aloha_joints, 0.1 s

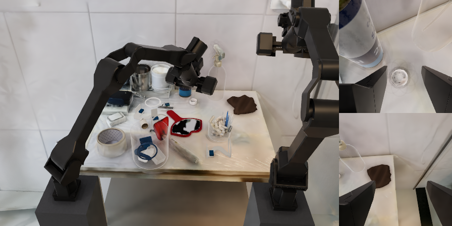R joints -3 67 76 -53 0 0, 321 -319 291, 72 -4 -70, -6 -100 0, 61. L joints -40 133 109 -31 -9 -12, 464 -59 69, 53 -25 -81, -43 -90 0, 41. Camera -610 -26 741, 80 5 -59, 6 -100 0
[-0.704, 2.330, 1.907, -0.536, -0.153, -0.213, 0.47, -0.060, 1.169, 1.330, -0.930, 0.001, 0.005, 0.71]

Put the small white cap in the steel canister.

[-0.702, 2.333, 1.892, -0.519, -0.151, -0.212, 0.47, -0.060, 1.169, 1.330, -0.930, 0.001, 0.005, 0.71]
